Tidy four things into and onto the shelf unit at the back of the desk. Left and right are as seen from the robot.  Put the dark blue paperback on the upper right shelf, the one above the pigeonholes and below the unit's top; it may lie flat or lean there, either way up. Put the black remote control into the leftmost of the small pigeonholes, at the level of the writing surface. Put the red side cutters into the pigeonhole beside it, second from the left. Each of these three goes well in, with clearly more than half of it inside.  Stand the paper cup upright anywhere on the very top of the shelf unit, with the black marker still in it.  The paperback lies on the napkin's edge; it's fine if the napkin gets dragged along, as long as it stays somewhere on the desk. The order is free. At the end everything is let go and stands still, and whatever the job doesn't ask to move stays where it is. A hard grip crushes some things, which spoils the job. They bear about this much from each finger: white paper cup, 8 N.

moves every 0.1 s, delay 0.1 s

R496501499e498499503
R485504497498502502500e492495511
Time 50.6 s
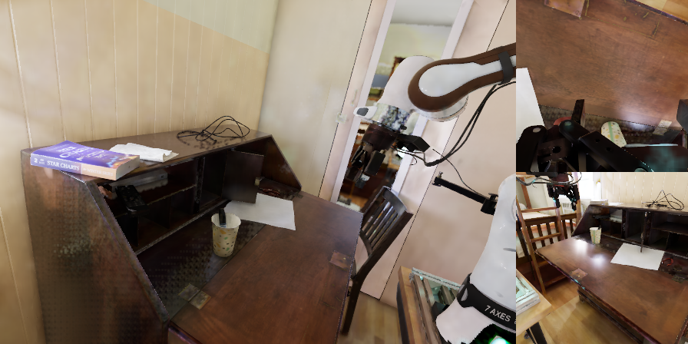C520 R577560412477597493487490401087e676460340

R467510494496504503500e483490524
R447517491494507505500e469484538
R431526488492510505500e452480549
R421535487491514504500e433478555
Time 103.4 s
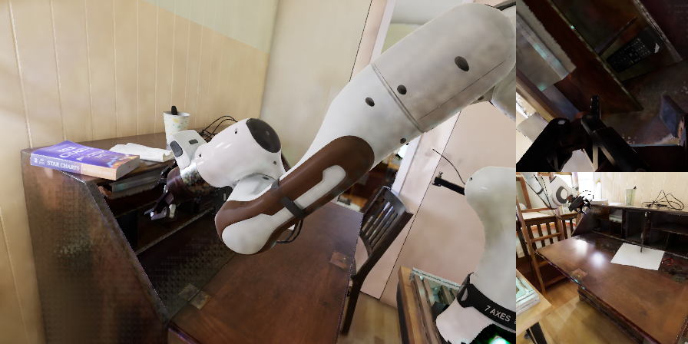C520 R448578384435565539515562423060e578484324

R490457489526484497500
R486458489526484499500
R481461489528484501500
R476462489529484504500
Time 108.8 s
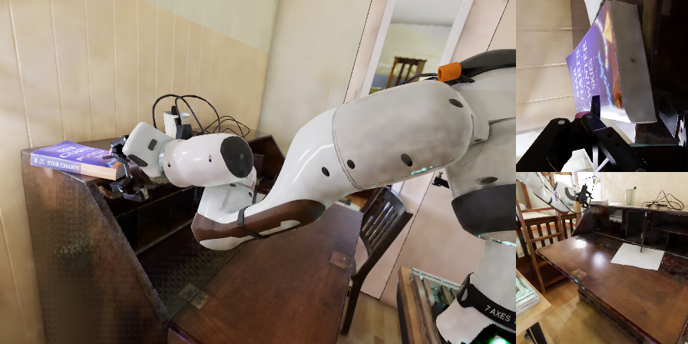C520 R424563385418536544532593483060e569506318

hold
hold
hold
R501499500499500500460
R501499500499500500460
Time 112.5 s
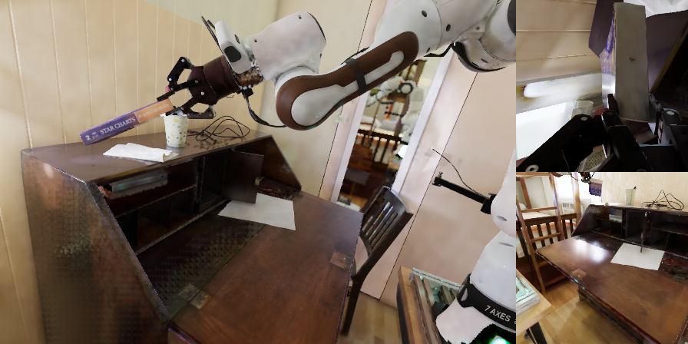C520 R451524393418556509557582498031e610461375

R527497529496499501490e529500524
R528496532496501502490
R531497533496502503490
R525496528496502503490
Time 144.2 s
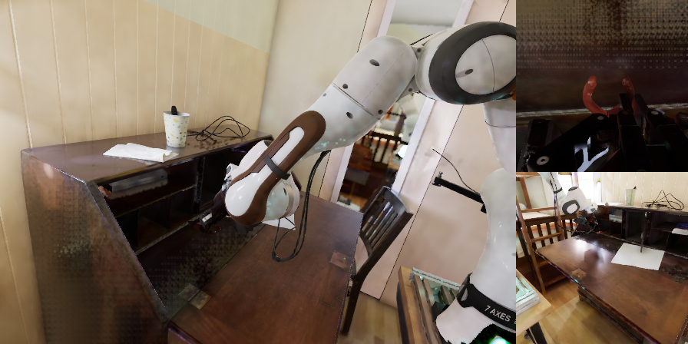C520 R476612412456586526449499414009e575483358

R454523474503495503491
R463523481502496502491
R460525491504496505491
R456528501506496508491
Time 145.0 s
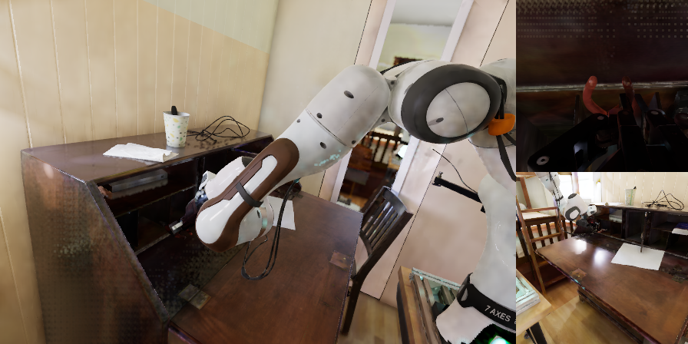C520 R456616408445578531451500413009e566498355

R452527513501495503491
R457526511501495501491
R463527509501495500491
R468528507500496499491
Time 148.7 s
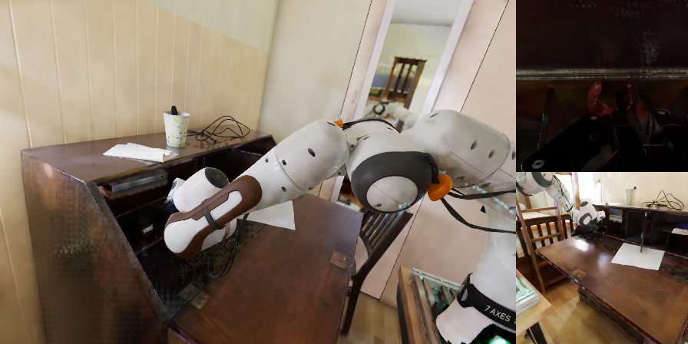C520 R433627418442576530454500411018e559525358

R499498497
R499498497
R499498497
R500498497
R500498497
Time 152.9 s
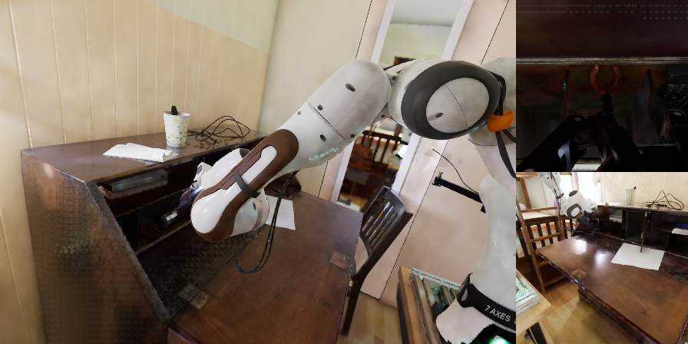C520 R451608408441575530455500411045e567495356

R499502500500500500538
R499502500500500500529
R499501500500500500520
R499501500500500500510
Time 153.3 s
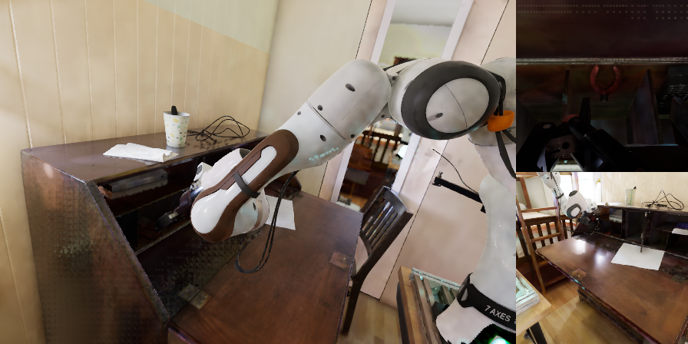C520 R451609408441575530455500411082e567495356

hold
hold
hold
hold
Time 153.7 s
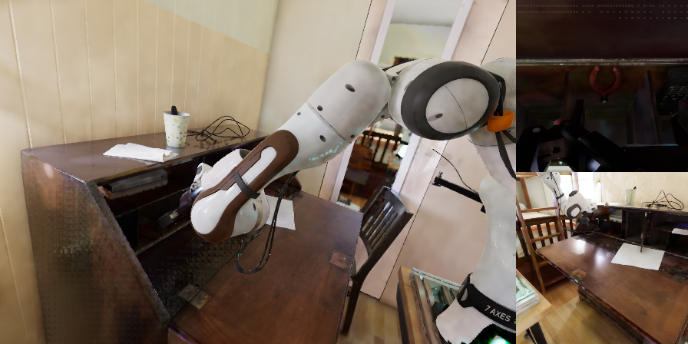C520 R451609408441575530455500411088e567496356

hold
hold
hold
hold
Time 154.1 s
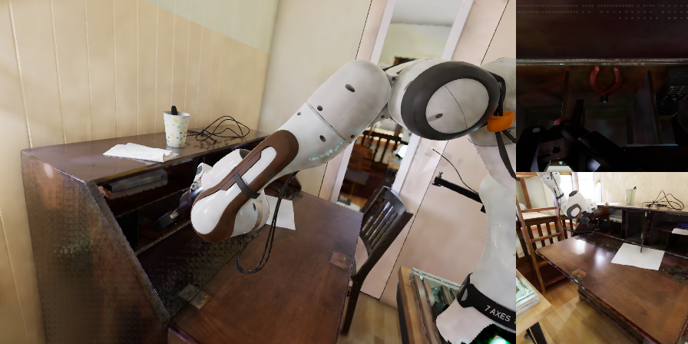C520 R451609408441575530455500411088e567496356

hold
hold
hold
hold
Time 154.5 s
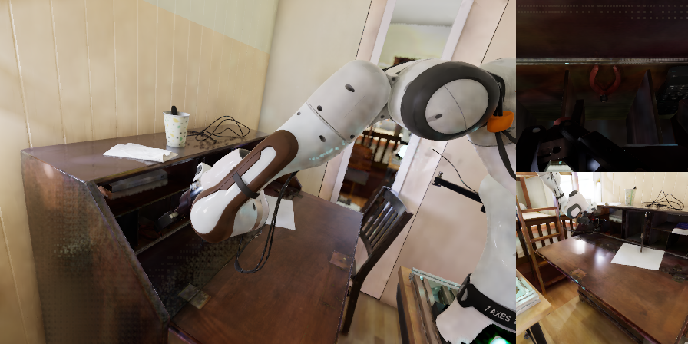C520 R451609408441575530455500411088e567496356

hold
hold
hold
hold
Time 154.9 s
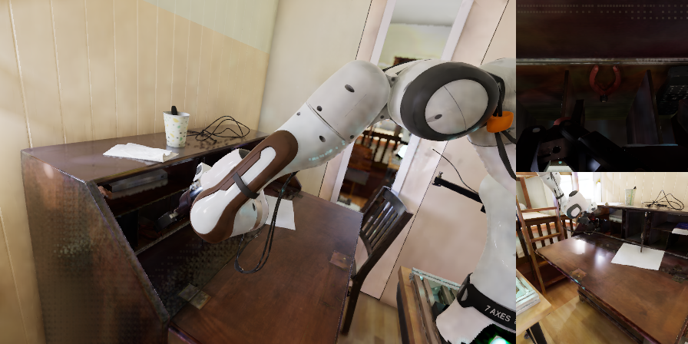C520 R451609408441575530455500411088e567496356

done
